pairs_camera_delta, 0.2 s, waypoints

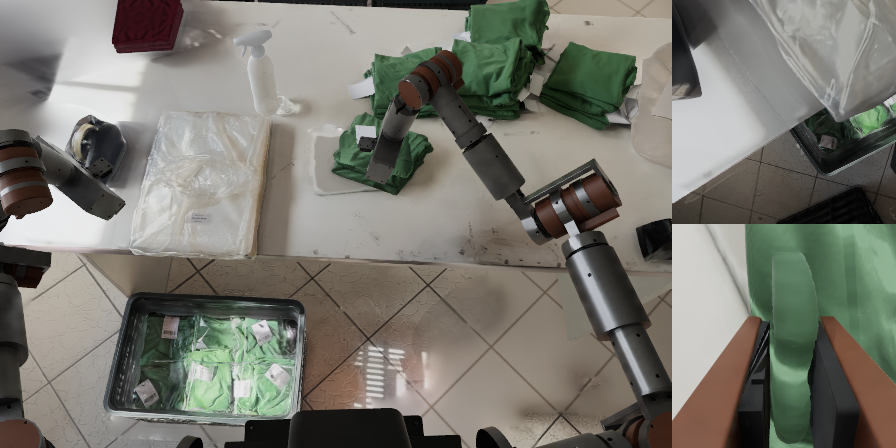R 91 -132 1108, -12 29 95, 30 -90 32, 10. L -431 -56 944, -3 16 99, 78 62 -8, 72. Camera 1033, 1 -44 -90

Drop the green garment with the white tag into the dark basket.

R: position x=-6 y=-21 z=-96 rotation rx=-0.1 ry=-5.1 rz=-0.9 grip=-10 | L: position x=-2 y=-2 z=-2 rotation rx=+0.0 ry=+0.0 rz=-0.1
